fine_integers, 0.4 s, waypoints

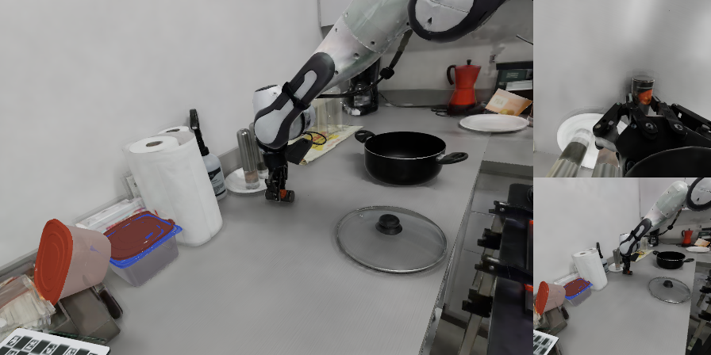R 745 -7 21, 0 0 -100, -24 97 0, 40. Camera 234 589 483, 61 -65 -45, -77 -62 -14
74466,-690,2097,-3851,31168,5,4011

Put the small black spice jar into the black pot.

74412,-706,5346,-3851,31172,9,1
